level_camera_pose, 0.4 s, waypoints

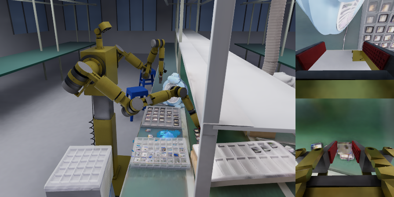R 363 715 1292, 45 87 17, 8 15 -99, 36. L 116 543 1920, -2 100 0, -12 0 -99, 83. Camera 761, 0 34 94, 100 0 0
R591679573545587517508515401036 L529636730498600500488500401083

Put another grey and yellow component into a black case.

R589681572545588517509515401032
